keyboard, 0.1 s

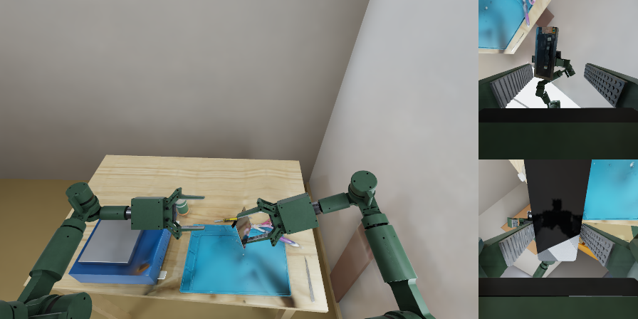R 12 637 344, -93 36 -8, 33 72 -61, 74. L -109 604 377, 100 -1 -1, 0 -71 71, 83. Base. Camera 829, 0 71 71, 100 0 0

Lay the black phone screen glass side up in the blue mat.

R> d2 f12 s4 i2 q2 l6 x4 L> a3 z2
